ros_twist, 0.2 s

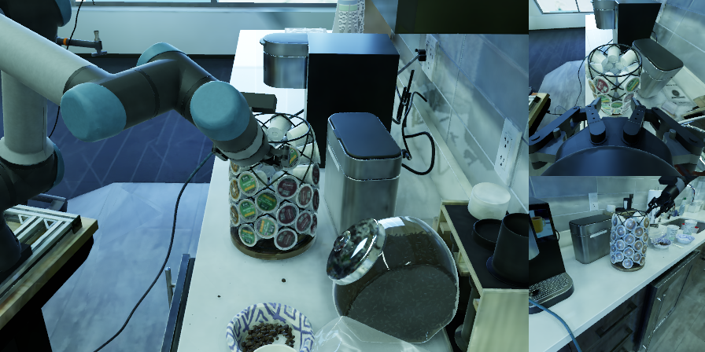R 619 92 258, -1 74 -67, 100 3 2, 60. Camera 889 -800 749, -25 84 -49, 96 28 0

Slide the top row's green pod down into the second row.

twist: {linear: {x: 0.118, y: 0.042, z: 0.004}, angular: {x: -0.17, y: 0.00, z: 0.99}}
gripper: {position: 0.060}
